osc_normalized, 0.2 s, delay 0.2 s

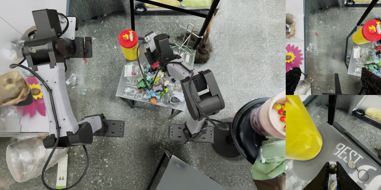R 391 9 57, 53 45 -72, 60 -80 -5, 13. L 273 261 318, 46 2 -89, 3 -100 -1, 94. Camera -30 -17 982, 20 4 -98, 6 -100 -3

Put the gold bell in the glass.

[-0.146, 0.035, 0.097, -0.126, 0.110, 0.120, 0.81, 0.000, 0.000, 0.000, 0.000, 0.000, 0.000, -1.00]
